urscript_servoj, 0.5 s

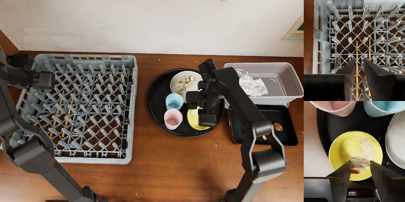R joints 11 112 95 -73 -3 -73, 361 -163 98, -1 4 -100, 99 -10 -2, 29. L joints 32 127 132 -76 12 33, 434 477 200, 38 0 -92, -3 -100 -1, 13. Camera 56 40 805, 44 0 -90, 0 -100 -1
servoj([0.1983, 1.9551, 1.6569, -1.2758, -0.0472, -1.2728]) # right
rq_move(170) # right
servoj([0.5619, 2.2084, 2.3098, -1.3350, 0.2029, 0.5681]) # left
rq_move(215) # left

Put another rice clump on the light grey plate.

servoj([0.1167, 2.3427, 2.0884, -1.2061, -0.0665, -0.8243]) # right
rq_move(186) # right
